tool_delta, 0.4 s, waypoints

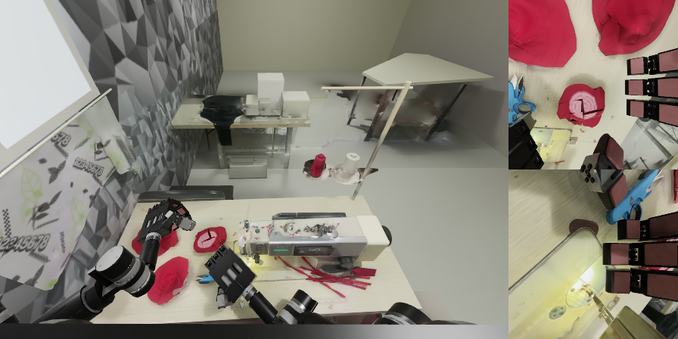R -132 870 326, -85 53 -1, 0 2 100, 13, tips -22 92 161, -25 117 146, -39 121 109, -37 141 85. L -272 739 474, 74 11 66, 54 -69 -49, 59, tips -24 -97 159, -22 -158 170, -29 -180 147, -28 -199 118. Base. Camera 884, 0 68 73, 100 1 0

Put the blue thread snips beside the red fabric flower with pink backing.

R499503502500500500499t499500499i500501501r500500500 L499500500500500500499t500500500i500499500m501499500r500500500 B500500500
